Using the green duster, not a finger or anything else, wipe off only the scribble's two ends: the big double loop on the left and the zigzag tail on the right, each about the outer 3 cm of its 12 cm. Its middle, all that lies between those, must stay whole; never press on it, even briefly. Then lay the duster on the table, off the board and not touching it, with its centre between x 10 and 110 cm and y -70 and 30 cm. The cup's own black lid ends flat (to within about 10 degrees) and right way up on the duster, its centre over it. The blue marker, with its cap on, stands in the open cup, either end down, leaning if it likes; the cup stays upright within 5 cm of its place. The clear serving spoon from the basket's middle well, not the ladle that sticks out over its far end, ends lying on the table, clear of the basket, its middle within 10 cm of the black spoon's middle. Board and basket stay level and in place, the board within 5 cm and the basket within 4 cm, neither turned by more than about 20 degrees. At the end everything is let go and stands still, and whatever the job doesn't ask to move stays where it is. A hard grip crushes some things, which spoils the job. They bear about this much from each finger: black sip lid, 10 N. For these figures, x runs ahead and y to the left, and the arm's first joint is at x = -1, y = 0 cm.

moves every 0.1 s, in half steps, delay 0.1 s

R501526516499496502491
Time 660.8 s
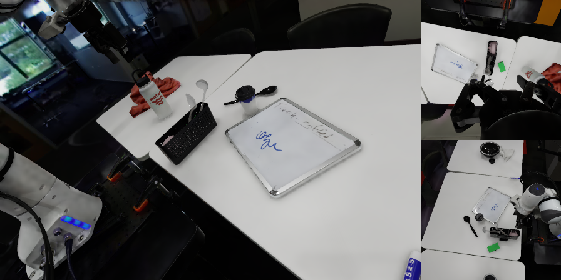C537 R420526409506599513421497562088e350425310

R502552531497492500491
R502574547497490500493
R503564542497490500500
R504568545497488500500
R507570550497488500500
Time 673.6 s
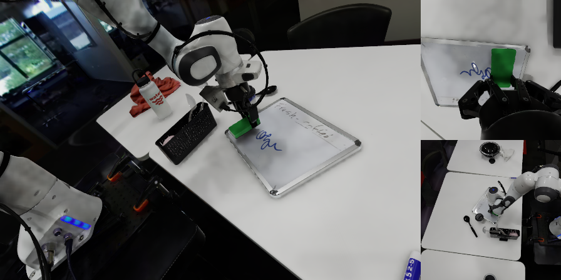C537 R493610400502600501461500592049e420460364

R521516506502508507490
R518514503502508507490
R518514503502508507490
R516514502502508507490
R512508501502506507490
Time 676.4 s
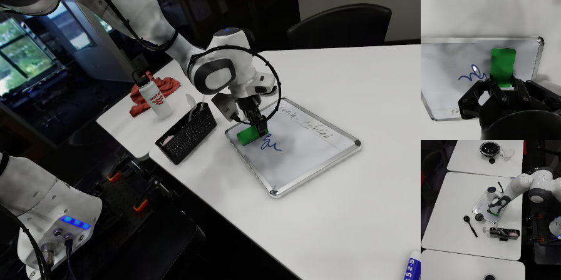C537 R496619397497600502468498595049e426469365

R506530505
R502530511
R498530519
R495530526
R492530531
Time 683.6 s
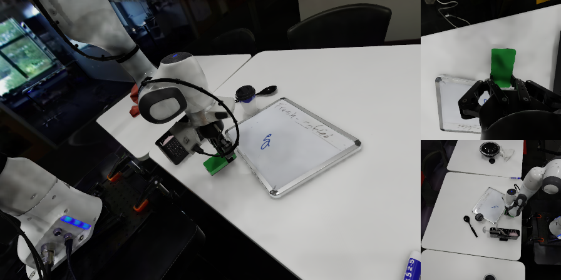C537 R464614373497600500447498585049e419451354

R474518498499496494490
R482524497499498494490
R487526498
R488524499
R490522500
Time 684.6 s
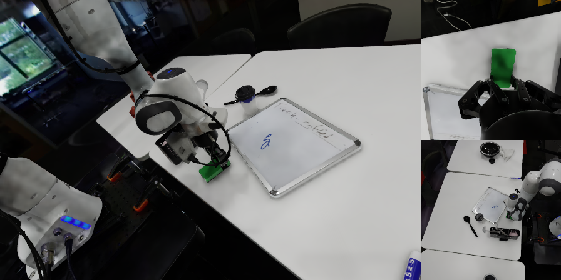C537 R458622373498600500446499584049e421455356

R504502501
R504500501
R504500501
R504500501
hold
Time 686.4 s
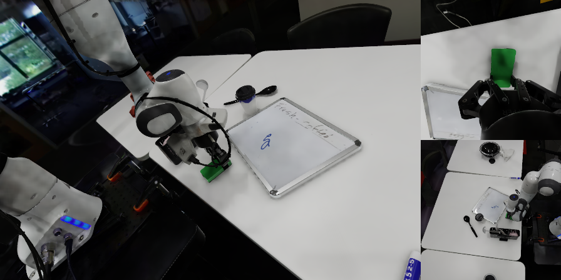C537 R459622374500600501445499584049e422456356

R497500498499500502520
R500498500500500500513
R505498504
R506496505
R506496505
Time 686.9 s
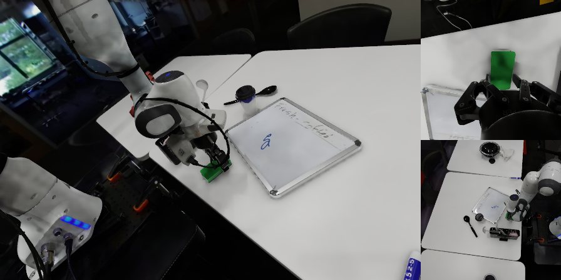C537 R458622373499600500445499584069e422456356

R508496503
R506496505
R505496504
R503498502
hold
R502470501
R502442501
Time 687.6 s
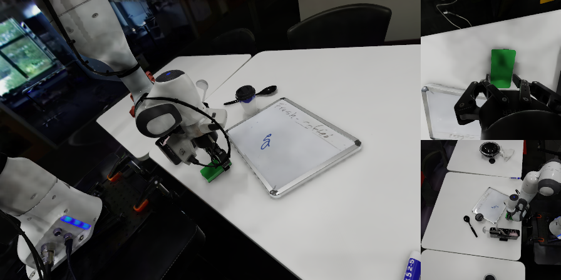C537 R459622374500600501445499584069e421454356

R514420525499500502519
R522406544499500502519
R531414563498500503517
R535430574498500503507
R539448572
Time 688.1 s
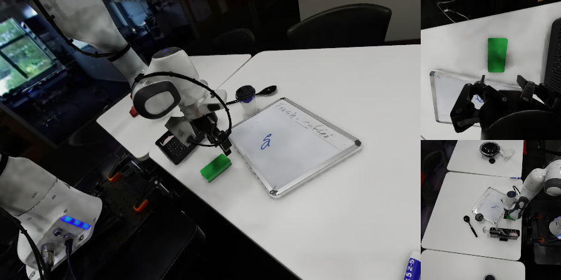C537 R465608383501600501445499584088e414448356

R541462568
R545468566
R545470566
R549470569
R549472572
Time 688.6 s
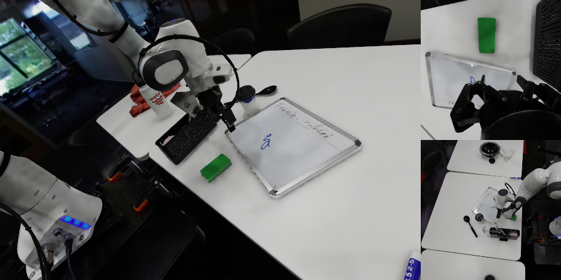C537 R473600396500600502445499584088e410446359

R549474572
R551482573
R552488574
R554494575
R557500577
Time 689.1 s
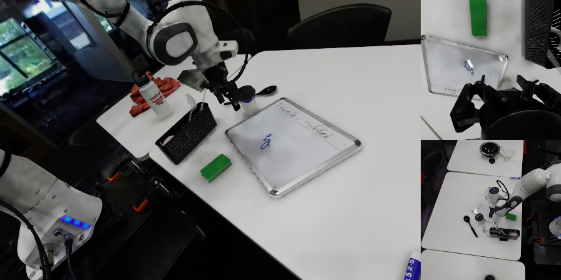C537 R482592410500600502446499584088e410448362

R557504580
R559508581
R561516583
R559522581
R557526577
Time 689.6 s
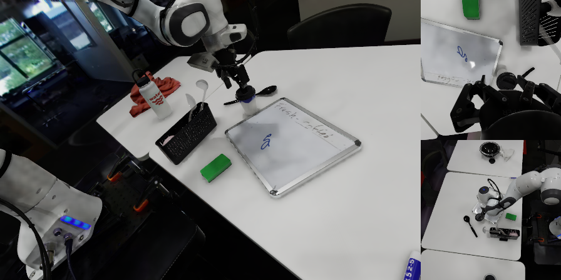C537 R491589425500600502446499584088e413454367

R546528562
R538534553
R530538543
R526538539
R522536534
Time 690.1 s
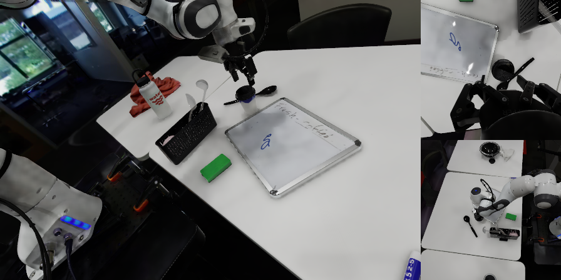C537 R498591434500600501446499584088e416463372

R518532529
R515530526
R512528524
R510528523
R509528522
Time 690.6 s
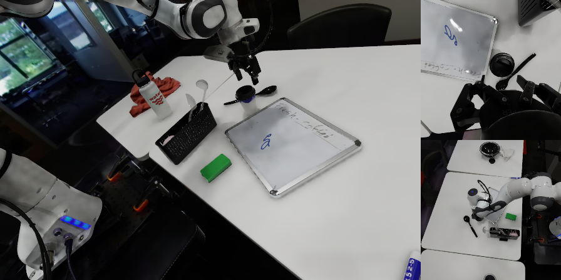C537 R501593438500600501446499584088e418468374

R507526518
R503524512
R500520510
R498518506
R496518505
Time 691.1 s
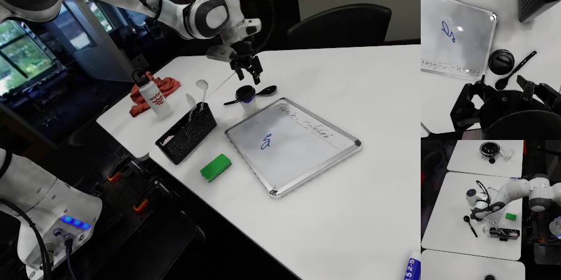C537 R502594439500600501446499584088e419471375

R496518505
R496516505
R499512504
R500506503
hold
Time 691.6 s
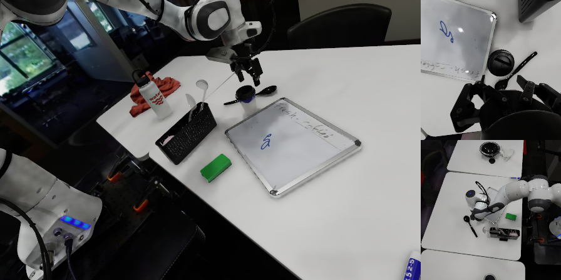C537 R502597440499600500445500584088e420473376

hold
R501496498
R500498497
R500498497
R498498496
R498498496
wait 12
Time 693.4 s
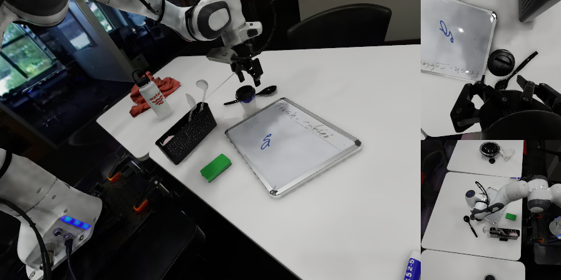C537 R502597440499600500445500584088e420473376

hold
hold
hold
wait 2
R497522500
R491540498
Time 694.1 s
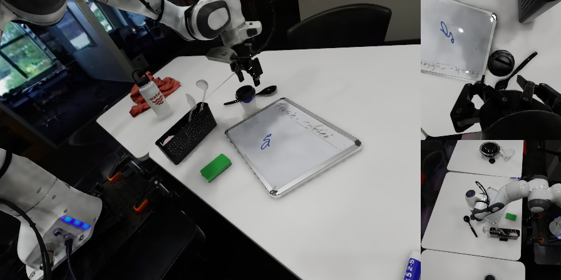C537 R501596440499600500446500584088e419473376

R493540500
R488544499
R488540499
R486538499
R490530503
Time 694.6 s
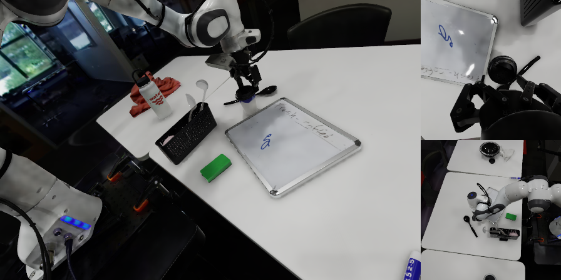C537 R498602437498600499445500584088e419473376

R490522503
R490514503
R489510502
R487508498
R484504498
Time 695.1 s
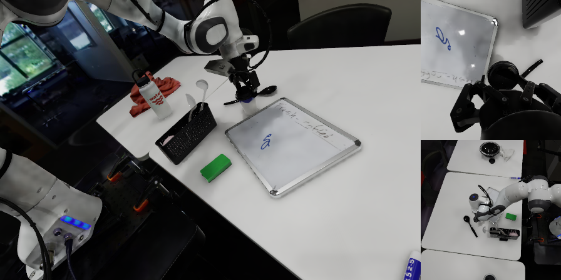C537 R496605436499600498445501584088e419472377

R484502498
R489500502
R492498504
R498498506
R500498507
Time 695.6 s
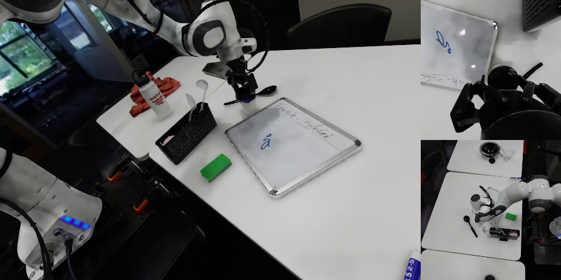C537 R494605434499600498445501584088e418471376

R501498508
R501500508
R500500507
R498500506
R499500504
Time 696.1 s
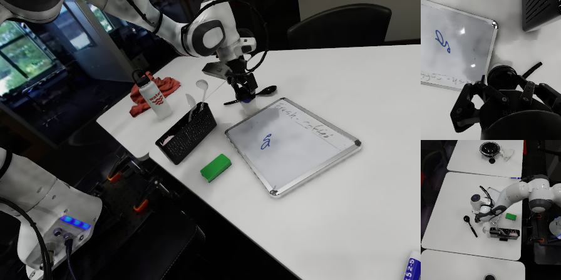C537 R494605435499600499445500584088e418471376

hold
hold
R500500500500500500492
R500500500500500500492
R500500500500500500493
hold
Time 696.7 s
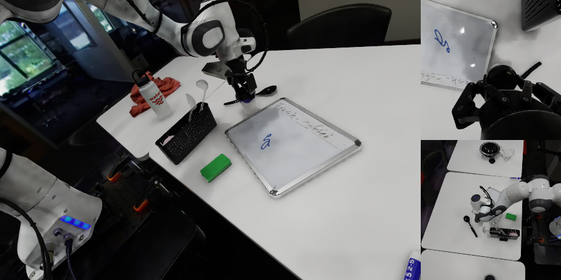C537 R494605435500600500445500584080e418470376

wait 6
R500482500
R500462500
R500442500
R497430498
R493446492
R490466490
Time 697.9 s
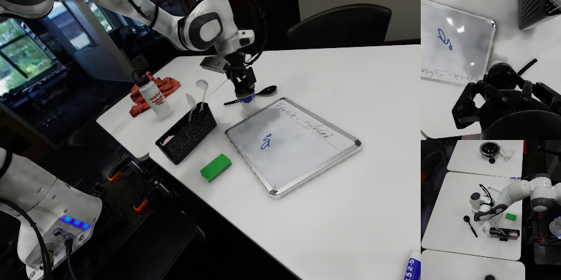C537 R495597437501600501445499584080e417467375

R490486490
R491496488
R496500492
R498498496
R501496498
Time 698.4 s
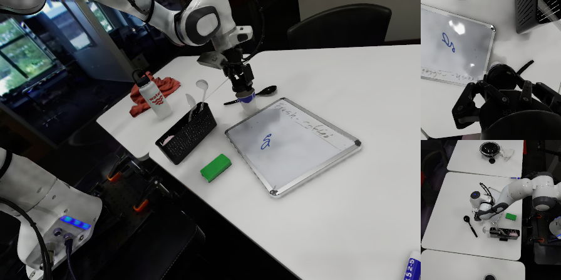C537 R494596435499600500445499584080e416464374

R503496500
R506496499
R506498499
hold
hold
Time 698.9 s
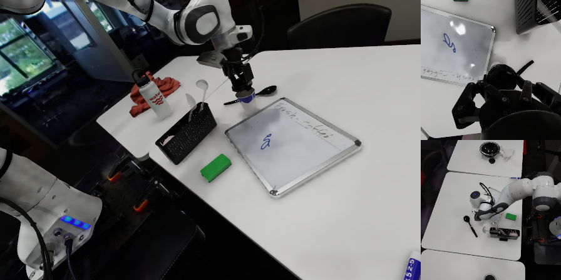C537 R494595435499600500445500584080e415463374

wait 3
R488498476
R473494450
R459492427
R452488414
R447488408
R445488407504498498500
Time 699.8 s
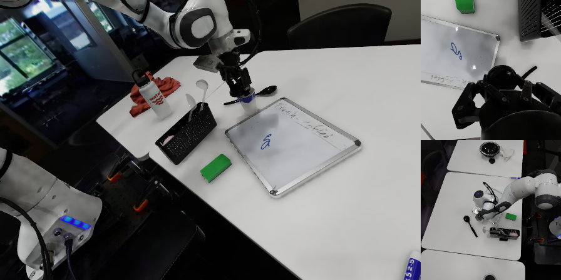C537 R489595425499600497447501585080e414458371

R443494405507496498500
R442500407507496498500
R443504410507496498500
R440510413507496498500
R441516416507496498500
